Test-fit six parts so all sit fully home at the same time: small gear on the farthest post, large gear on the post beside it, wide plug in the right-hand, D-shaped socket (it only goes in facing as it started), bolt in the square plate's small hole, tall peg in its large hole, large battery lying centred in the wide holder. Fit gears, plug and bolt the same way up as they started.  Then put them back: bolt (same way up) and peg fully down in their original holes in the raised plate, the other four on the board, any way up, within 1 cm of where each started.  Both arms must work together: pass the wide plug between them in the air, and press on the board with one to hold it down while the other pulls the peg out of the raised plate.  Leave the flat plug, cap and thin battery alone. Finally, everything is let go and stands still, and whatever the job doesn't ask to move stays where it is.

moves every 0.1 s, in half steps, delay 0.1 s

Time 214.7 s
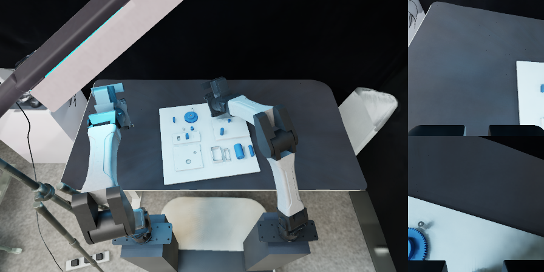C557 R509725424470573561589499545013 L426684377485570570597498523000

R513506493
R513502495
R510500497
R510500497
R508500497
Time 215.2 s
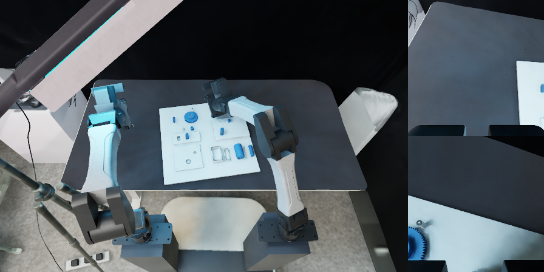C557 R510725423470573561590500544013 L426684377485570570597498523000

R508500497
R504500497
hold
hold
hold
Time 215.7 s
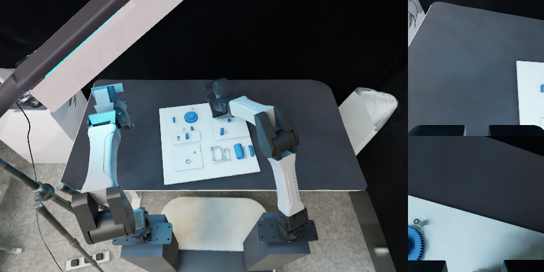C557 R511725423470573561590500544013 L426684377485570570597498523000

R498498500500500500517
R494498499500498500517
R494490501502498500516
R489474509508498503500
R486452514511498505500
R486434516515498508500
